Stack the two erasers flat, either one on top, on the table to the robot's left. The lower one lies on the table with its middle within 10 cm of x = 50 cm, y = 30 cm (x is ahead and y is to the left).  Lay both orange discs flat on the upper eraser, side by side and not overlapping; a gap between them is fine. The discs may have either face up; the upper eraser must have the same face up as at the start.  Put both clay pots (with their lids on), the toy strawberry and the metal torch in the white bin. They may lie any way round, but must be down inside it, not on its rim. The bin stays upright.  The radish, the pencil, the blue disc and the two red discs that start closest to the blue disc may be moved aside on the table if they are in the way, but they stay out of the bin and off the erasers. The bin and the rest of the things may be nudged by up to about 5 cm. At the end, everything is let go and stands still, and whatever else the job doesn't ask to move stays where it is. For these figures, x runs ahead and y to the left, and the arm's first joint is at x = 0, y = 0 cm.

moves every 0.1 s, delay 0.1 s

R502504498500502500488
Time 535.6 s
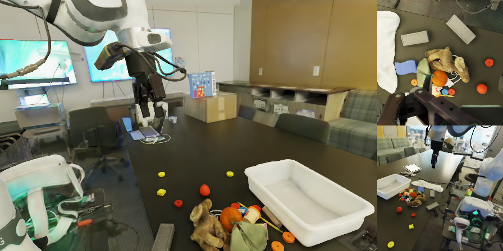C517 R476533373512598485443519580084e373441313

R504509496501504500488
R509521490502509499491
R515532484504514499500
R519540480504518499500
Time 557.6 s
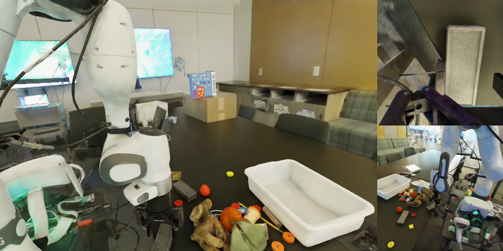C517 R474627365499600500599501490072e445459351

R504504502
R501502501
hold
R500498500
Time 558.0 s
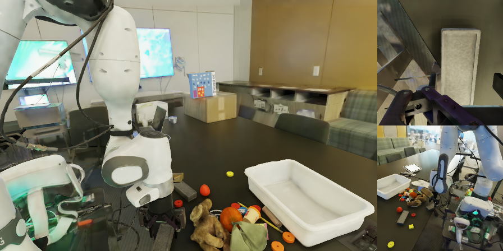C517 R476629366500600500599500488072e446461352

R500498499
R500498498
R501498498
R500498498
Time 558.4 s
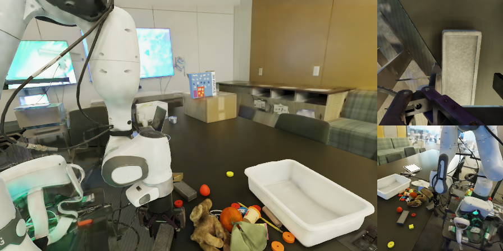C517 R475629366500600500599500488072e446461353

R500498498
R500498499
R499498499
R499498500
R499498500
R499498500
R499498500
R499498499
R499498499
R498498499
R499499499
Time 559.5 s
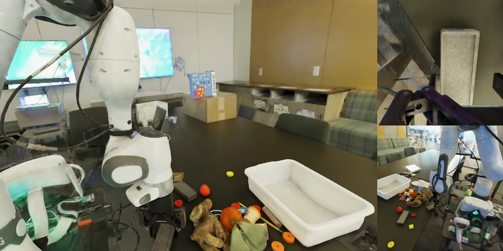C517 R476629366500600499599499488072e446461353

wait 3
R499504500
R499507500
R499512500
R499515500
R499518501
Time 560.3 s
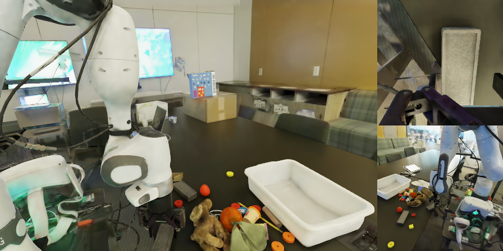C517 R475629365500600499599500488072e446461353

R500520502
R502519503
R503520504
R503520505
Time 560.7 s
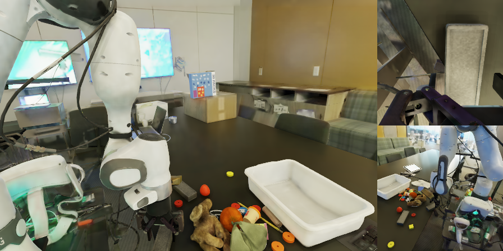C517 R474631364499600498599500488072e447462354

R504519506
R504516506
R504513506
R504511506
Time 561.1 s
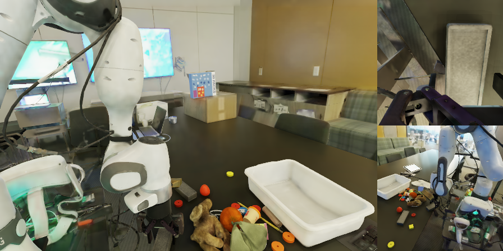C517 R474633364500600498599500488072e449465355

R504510506
R504510506
R503509505
R502508502
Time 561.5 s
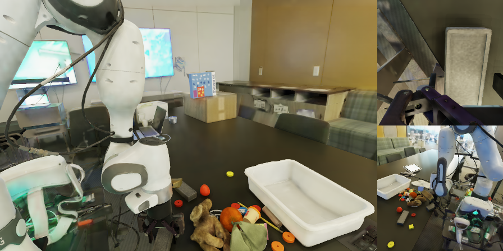C517 R474634365500600499599500488072e450466355

R501505501
hold
hold
R500497500
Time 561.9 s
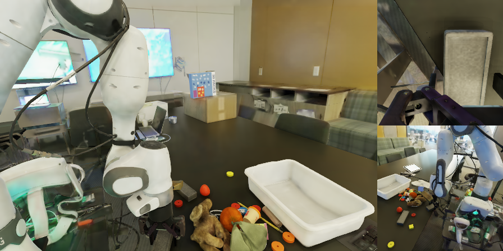C517 R475636366500600499599500488072e452468355

R500497500
R500497499
R500497499
R500497499
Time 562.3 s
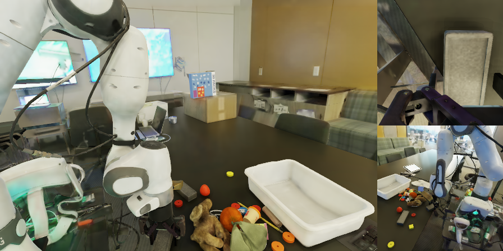C517 R475636366500600499599500488072e452468355

R500497499
R500497499
R500497499
R500497499
R499498499
R498499499
R497499498
R498499498
